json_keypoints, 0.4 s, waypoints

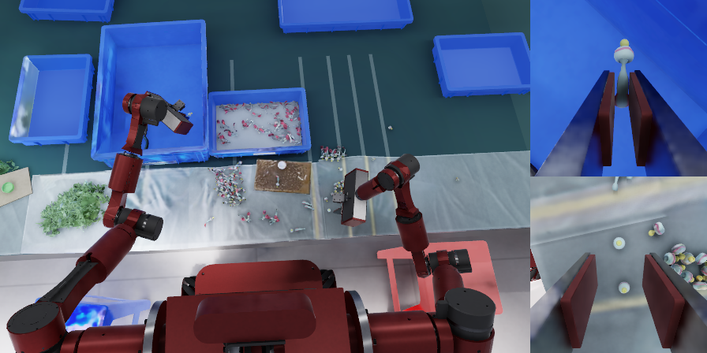R 373 -273 61, 2 27 -96, 98 -19 -3, 30. L 699 231 101, 32 -31 -90, -71 -71 -1, 9. Camera 53 -10 1284, 34 -2 -94, -5 -100 1
{"right": {"points": [370.4, -305.2, 177.1, 348.6, -268.4, 62.2, 398.0, -278.1, 60.7]}, "left": {"points": [660.8, 267.5, 208.5, 688.5, 220.4, 100.7, 708.8, 240.7, 100.8]}}

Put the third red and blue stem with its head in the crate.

{"right": {"points": [369.2, -300.2, 163.4, 345.7, -291.2, 43.4, 394.6, -303.1, 43.5]}, "left": {"points": [669.8, 279.2, 136.6, 700.1, 235.1, 28.8, 714.2, 249.2, 28.8]}}
